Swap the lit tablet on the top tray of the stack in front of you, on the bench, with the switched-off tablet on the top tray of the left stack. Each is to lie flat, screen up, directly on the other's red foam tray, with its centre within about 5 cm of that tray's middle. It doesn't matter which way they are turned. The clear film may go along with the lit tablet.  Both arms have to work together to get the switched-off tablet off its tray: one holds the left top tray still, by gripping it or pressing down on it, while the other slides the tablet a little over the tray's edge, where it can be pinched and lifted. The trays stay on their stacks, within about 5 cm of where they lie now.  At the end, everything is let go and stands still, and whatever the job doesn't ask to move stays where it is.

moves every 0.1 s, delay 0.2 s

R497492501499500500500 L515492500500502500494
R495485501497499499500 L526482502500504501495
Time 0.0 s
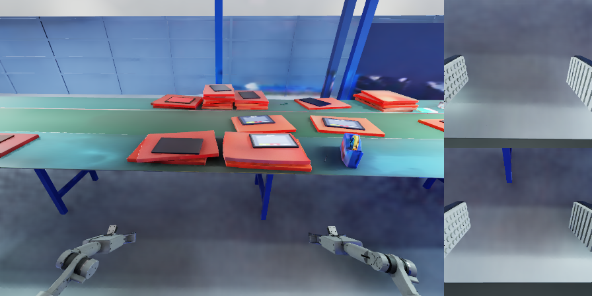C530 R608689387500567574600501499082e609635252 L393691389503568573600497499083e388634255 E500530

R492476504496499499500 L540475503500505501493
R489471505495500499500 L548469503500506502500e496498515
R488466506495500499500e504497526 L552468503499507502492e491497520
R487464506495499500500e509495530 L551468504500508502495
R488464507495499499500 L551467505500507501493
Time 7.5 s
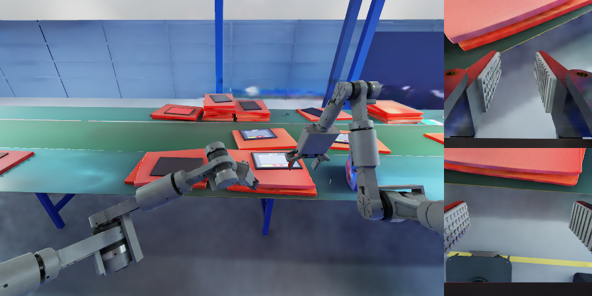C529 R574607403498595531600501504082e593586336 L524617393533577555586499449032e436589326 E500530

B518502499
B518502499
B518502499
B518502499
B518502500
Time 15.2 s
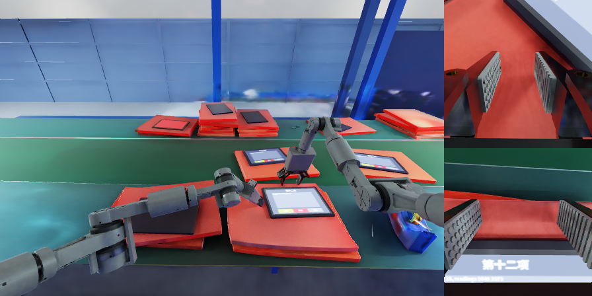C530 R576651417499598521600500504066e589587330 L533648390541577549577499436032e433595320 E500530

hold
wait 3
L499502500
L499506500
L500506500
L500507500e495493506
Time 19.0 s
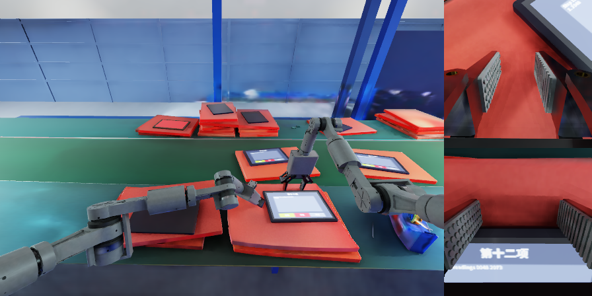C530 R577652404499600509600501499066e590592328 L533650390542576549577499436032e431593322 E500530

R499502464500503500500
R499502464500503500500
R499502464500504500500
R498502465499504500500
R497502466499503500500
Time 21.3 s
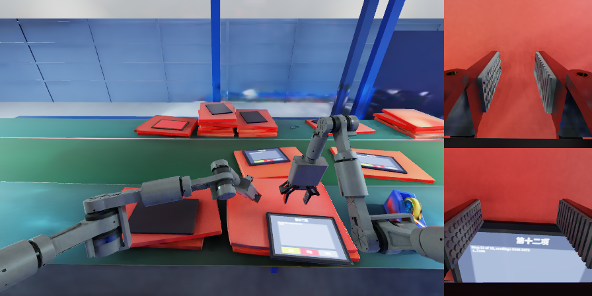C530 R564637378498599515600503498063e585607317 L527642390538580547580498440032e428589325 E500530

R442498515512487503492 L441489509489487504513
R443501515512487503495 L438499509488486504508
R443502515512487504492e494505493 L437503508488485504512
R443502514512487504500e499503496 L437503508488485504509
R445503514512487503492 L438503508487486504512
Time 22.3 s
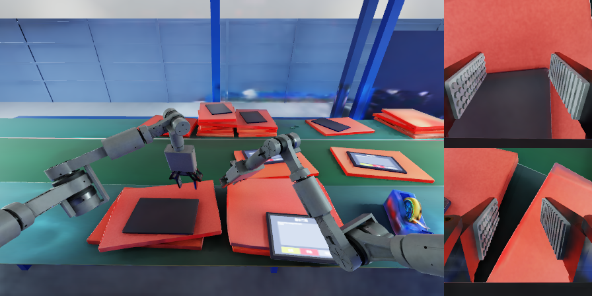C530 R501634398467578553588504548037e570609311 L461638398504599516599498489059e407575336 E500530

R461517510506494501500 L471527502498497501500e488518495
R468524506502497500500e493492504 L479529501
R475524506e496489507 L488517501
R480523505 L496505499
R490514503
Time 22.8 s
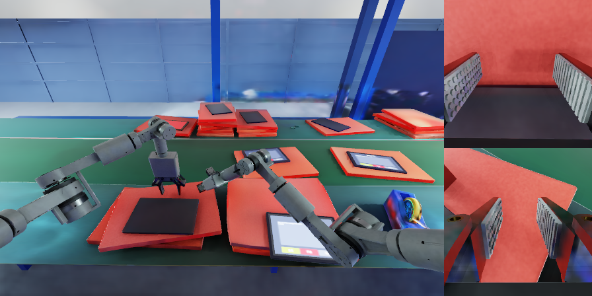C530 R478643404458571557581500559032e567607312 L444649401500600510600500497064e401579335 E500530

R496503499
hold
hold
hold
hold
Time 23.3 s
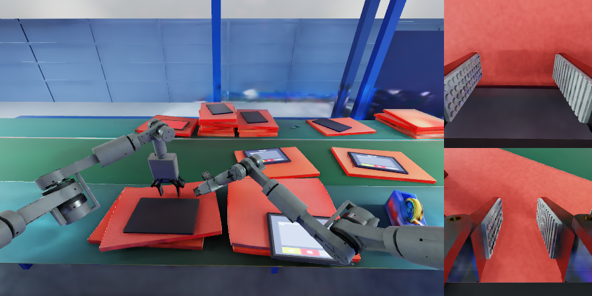C530 R475648405459571557581500559032e565605313 L444650401500600510600500497064e400580335 E500530

R500502500
R500506500
R500507500
R500507500e511496508
R501509500e513494509
R503507502
R501504500
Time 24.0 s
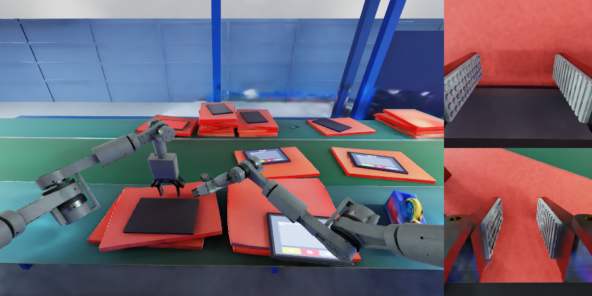C530 R473649405458570557581500559032e566604313 L444650401500600510600500497064e400580335 E500530

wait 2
R501502500
R501502500
hold
R501502500
R501502500
hold
R501502500
R501502500
hold
L501502501
R501502500 L500504501499500499500
R501502500 L500503501
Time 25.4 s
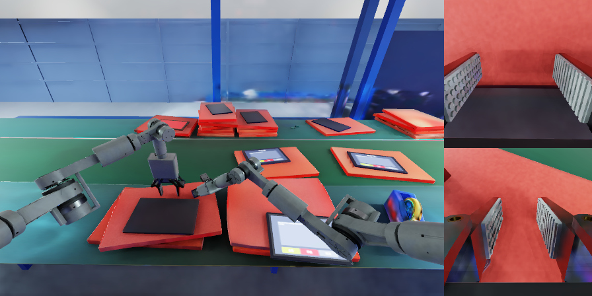C530 R473650406457569558581500559032e567604314 L444650401500599510600500497064e401580335 E500530

L500503501
R501502500 L500504501
L501503501
L501504500
L500505500
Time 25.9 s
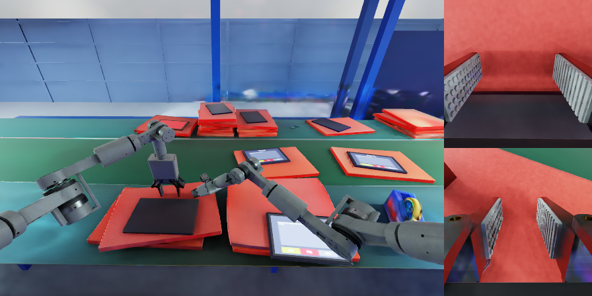C530 R473650406457569558581501559032e567604314 L444652402501600509600499497064e401580335 E500530

L500503500
L500500500
R501501499
R501502499
R501502500
R501502500
R502502500 L499499496498500500500
L499498492497500501500
L500498487
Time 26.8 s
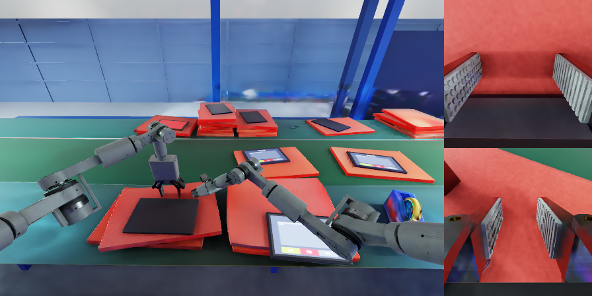C530 R473650406457569558581501559032e567604314 L444653401501600509600499496064e401581335 E500530

R501502500 L500499483
R501502500 L499501481
R501502499 L499501481
R501502499 L499501481
R501502500 L499501480
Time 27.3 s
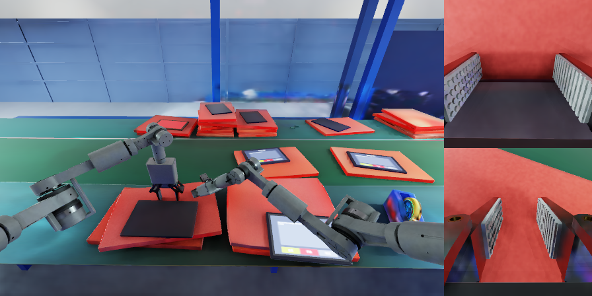C530 R473650406457569558581501559032e567604314 L443652394500600508600500497064e397583334 E500530

R501501500 L499500480
R502501500 L499500481
R502502500 L500501488
R501502500 L500501493
R501502499 L500496497
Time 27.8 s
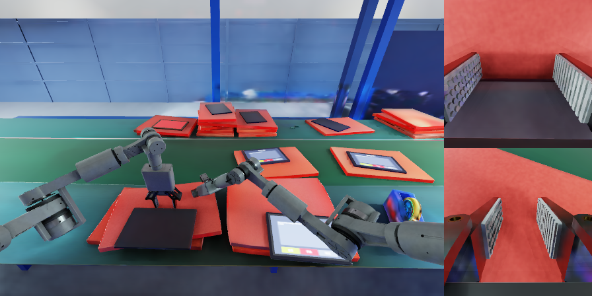C530 R472650406457569558580501559032e567604314 L443652384500600508600500497064e391588331 E500530

R501502500 L500492501
R501502500 L500482501
R501502499 L500474499
R501502500 L501484500
R502502500 L501496501
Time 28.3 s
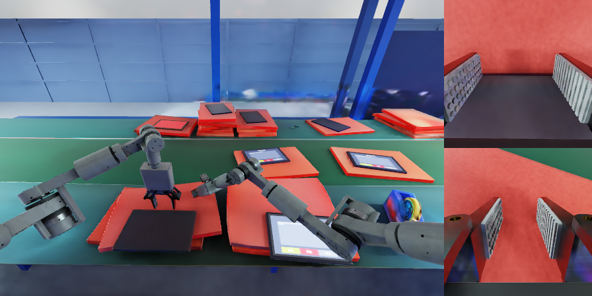C530 R472650406457569558581501559032e567604314 L443646382500600506600500496064e390587332 E500530

R501502499
R501502499
R502502500
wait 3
R501502500 L499497494505505502500
L498495488509509505500
R501501499 L498495483513512508500
L498494480516515509500
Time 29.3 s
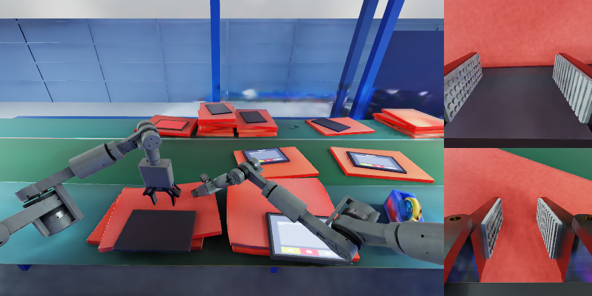C530 R472650406457569558580501559032e567604314 L443644381499599512600502491064e389587332 E500530

R501502500 L498494478516516510496
R502503500 L498494479516516510500
R501502499 L499494479517516510494
R501501499 L498494478517515510500
R502501500 L499494477516516510500
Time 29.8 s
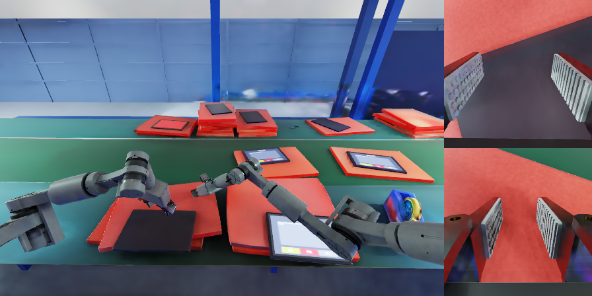C530 R472650406457569558581501559032e567604314 L442639370490589544591526468061e384593327 E500530

R501502500 L499493478516516510500e499517489
R501503500 L499494478516516510495e510568450
R501502499 L499496476515516510495
R501502499 L497501470515514509495e520604362
R501502500 L493500469516513510500e519583329
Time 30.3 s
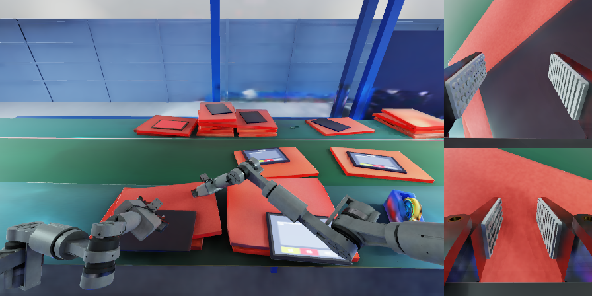C530 R472650406457569558580501559032e567604314 L442633361494567574571555457055e383609311 E500530

R501502500 L490501467517513513500e505549328
R502503500 L488504467516512513500e476512369
R501502499 L491514468513510514491
L494514472514509516491
R501501500 L496517473514508519488
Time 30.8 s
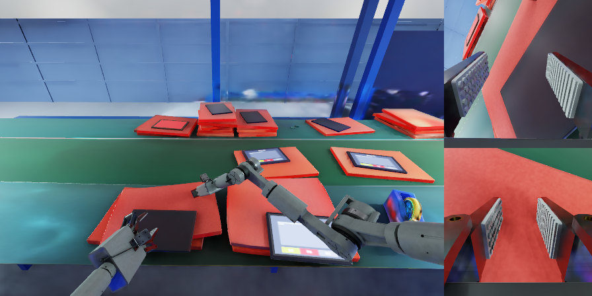C530 R473650406457569558581501559032e567604314 L441630348506539592547580463051e381637246 E500530

L497521473515506520500
R501501499 L498524474515504519491
R501501499 L498524475514504519494e487493491
R502502500 L500528486512503515500
R502502500 L500534496510501510500
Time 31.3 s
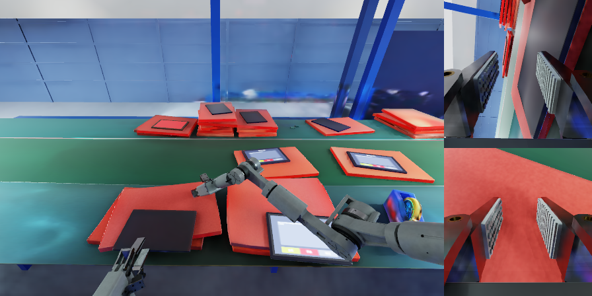C530 R473650406457569558581500559032e567604314 L439640334509512599514598487033e362630236 E500530

R501502500 L501518500506501505500
R501502500 L501503501
R501502499
R501502499
R501502500
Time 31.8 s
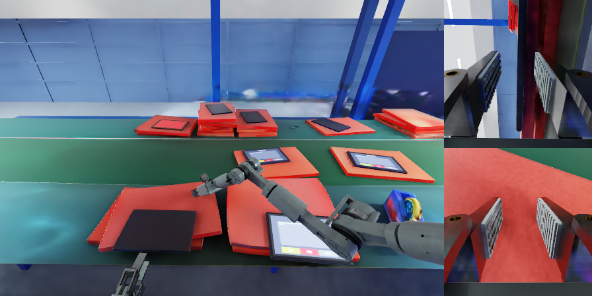C530 R473650406457569558581501559032e567604314 L439650332510501600501600499031e362631238 E500530

R501502500
R501502499
R501502499
R501502500 L501500508
R501502500 L502501517
R501502499 L501500520
R501502499e508495507 L501499520
R502502500e509493509 L502499520
R503501501 L502499520
R501501500 L501500512500499500481
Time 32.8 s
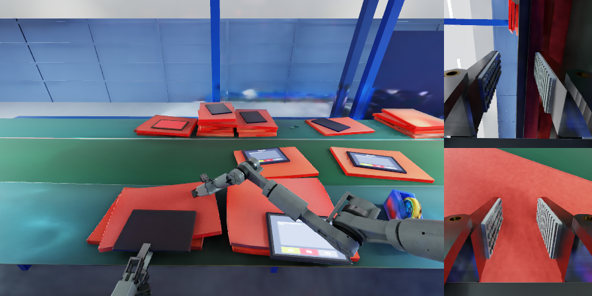C530 R472650406457569558581500559032e568603316 L440650340510501600501600499031e363632242 E500530

R501502500 L500500503500499500481
R502502499e506496505 L500500500500500500476
R501502499e507494506 L500501500500500499490
R502502501 L500501500500500499491
R502502500 L500500500500500499491
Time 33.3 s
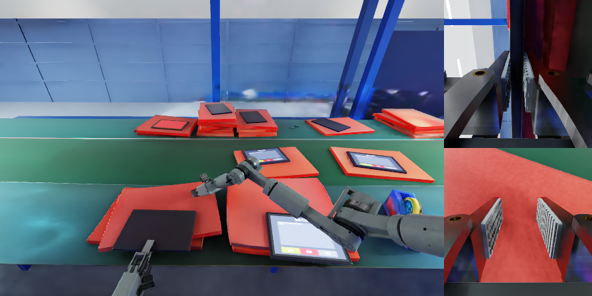C530 R472650406457569558580500559032e569601317 L440651345509501600500600499010e364632245 E500530

R501499499 L500496500
R501497499 L500492500
R501493500 L500486500
R501491500 L500481500
R501489500e506492508 L500479500
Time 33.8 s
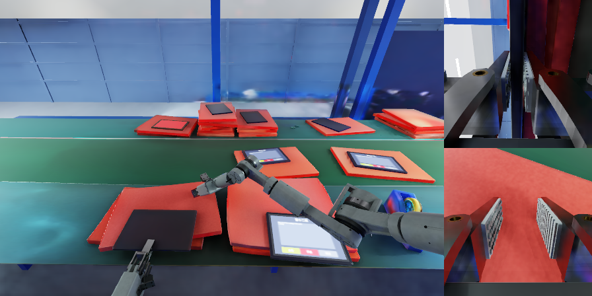C530 R473650406457570558581500559032e570600319 L440649344509502600501600498010e364632245 E500530

R500486500e507490509 L500480500
R501491502 L499489500
R500497501 L499498500
hold
hold
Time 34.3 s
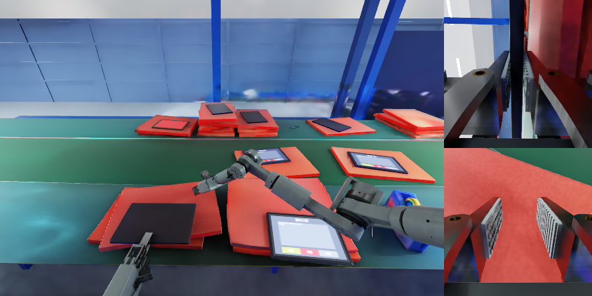C530 R474647405458571557581500559032e572597321 L440641344509502600501600498010e362631244 E500530

hold
R513496490507500498500 L485493504
R526492479514500495500 L469487508
R537491469519501493500 L454483511
R543488463523501492500 L445481512
R544490459523500491500 L443483513
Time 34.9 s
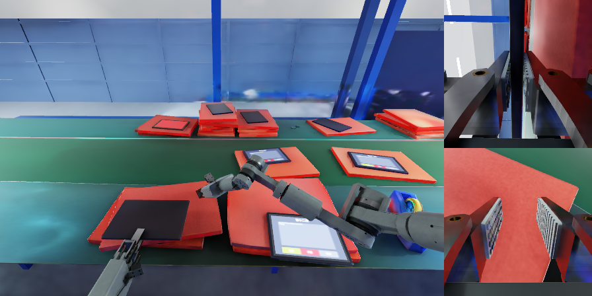C530 R482643399463563568581487557032e580603318 L432638347509502600501600498010e354627244 E500530

R545489460523501491500 L444486513
R545489460523501492500 L445490512
R544490459523501492500 L446493512
R546492458522501489500 L448495512500500502491e468459495
R546494456520501487500 L448495512e472459495
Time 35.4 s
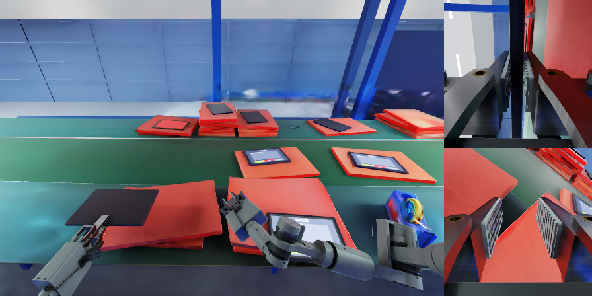C530 R506635379474531591577449539032e601619303 L402631354509502600502600498010e330608245 E500530

R547498456517503485500 L446495512
R546502454515504482500 L447495512501500502491
R545504454513505480500 L448494512
R545506455511506479500 L448495512
R545506455510506479500 L454496511
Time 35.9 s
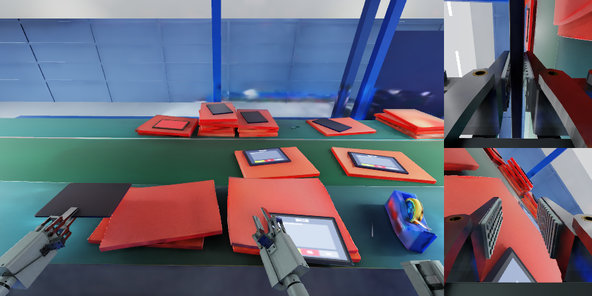C530 R534631353485501599555417509032e618627283 L371629361509502600502600498010e315585246 E500530

R546507455510506480500 L460496509
R546514457508505481500 L479497505
R546521460506505481500 L495498502
R543532467501504483500
R539541474497502486500
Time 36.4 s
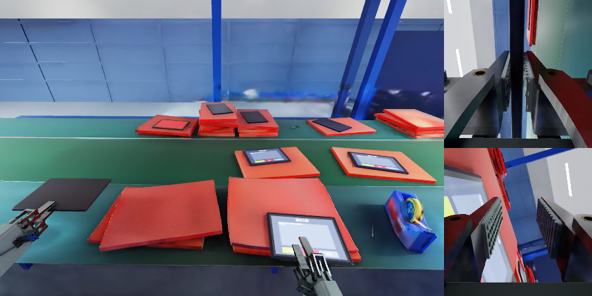C530 R557635332493488599523403490032e629629268 L355627365509502600501600498010e311573248 E500530

R523540486493501489500
R508536497489501491500
R503518500494500496500
R501503500
hold
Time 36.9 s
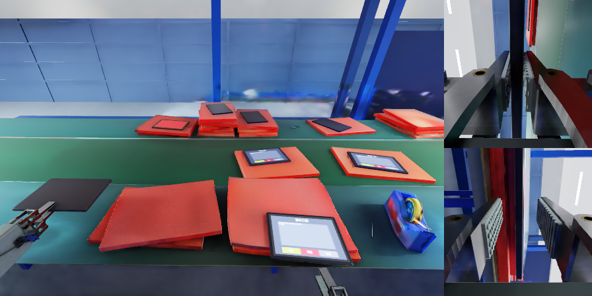C530 R570655322495500600500400500032e637627260 L355627365509502600501600498010e311573248 E500530

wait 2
R499497508
R498494516499500499500
R499495520
R499498521
R499499521
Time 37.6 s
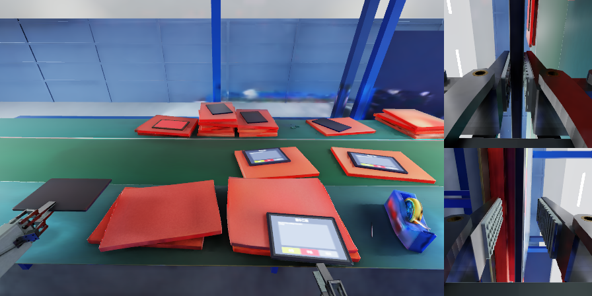C530 R570654326494501600500400501032e638626263 L355627365509502600501600498010e311573248 E500530

R499499520
R499497511501500500480
R500495503501500500480
R500496500500500500476
R500497500499501499488
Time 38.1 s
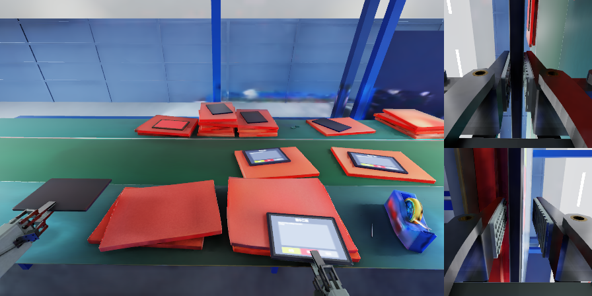C530 R569653335495500600500400500018e638624269 L355627365509502600501600498010e311573248 E500530

R500499500500501500490e498499506
R500500500500500500490e499499506
R500496500500499500490
R501492500
R500487500
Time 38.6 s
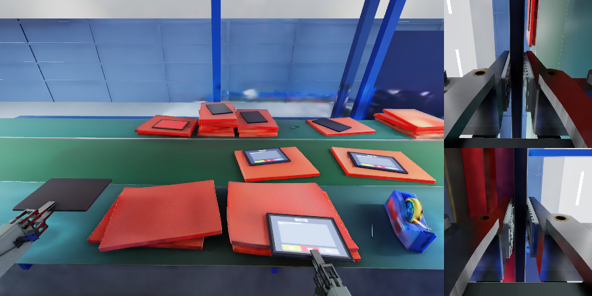C530 R569651336495499600500400499010e638624271 L355627365509502600501600498010e311573248 E500530

R500481500
R499480499
R500480500
R500489500e499497510
R500497501e497499509
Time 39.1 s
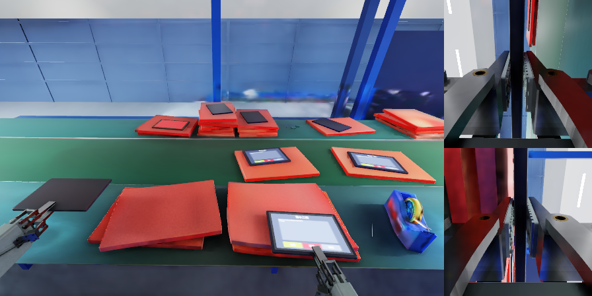C530 R569644335494501600499400501010e640622272 L355627365509502600501600498010e311573248 E500530

R499498501
hold
hold
R485493508499498499491
R470487516499495499491
R459481523499493501491
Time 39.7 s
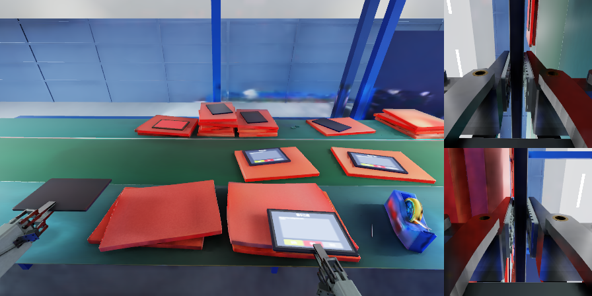C530 R569642335494502600498400502010e639621276 L355627365509502600501600498010e311573248 E500530

R453480526498492500491
R450480526498491500491e471486549
R448482524498490500491e465479557
R443483522499489500491
R442486519499490500491
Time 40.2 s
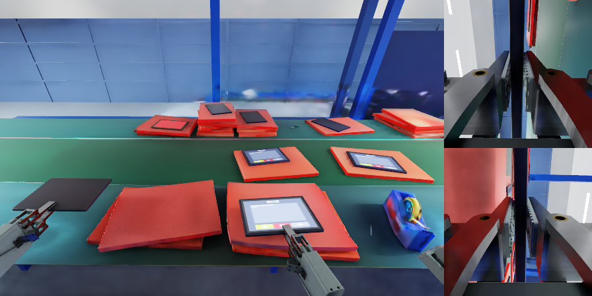C530 R546635348480507598496400507010e628618293 L355627365509502600501600498010e311573248 E500530

R443490517498490500491
R443492516497490500491
R443492515498490500491
R443492515498490500491
R444493515497490499491
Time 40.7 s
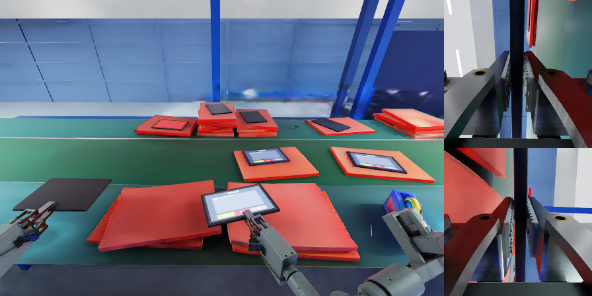C530 R515631358461512591494401511010e613609311 L355627365509502600501600498010e311573248 E500530

R444493516497491499491
R445495516497493499491
R446497514497494499491
R447498513497496499491
R449500513497497499491
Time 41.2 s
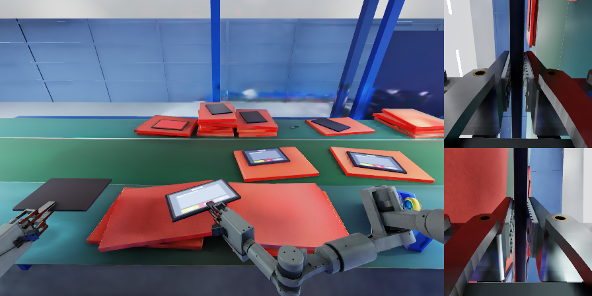C530 R481630367446520582490402518010e594600320 L355627365509502600501600498010e311573248 E500530

R449502513497497499491
R449501512497498498491
R457506510496499498491
R463511507496499499491e470500491
R480515504497499499491e484506491
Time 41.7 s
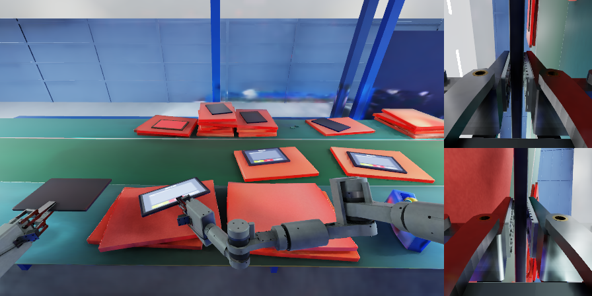C530 R458632374444527578487404524010e576596322 L355627365509502600501600498010e311573248 E500530

R495518500498500499491
R500514500498500498509
R499509500497500498500
R499504500497499497517
R500502499496499495516
